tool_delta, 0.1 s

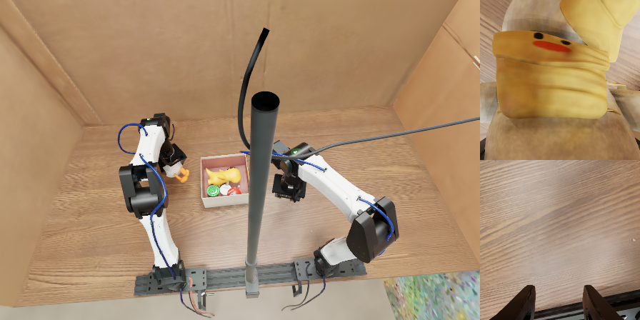R 145 813 388, 0 100 0, 98 0 -22, 32. L -277 860 536, 0 100 -1, 77 1 63, 68. Camera 988, -1 83 55, 100 2 0

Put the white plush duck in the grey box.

R500500500500500500501 L439545464499503500459
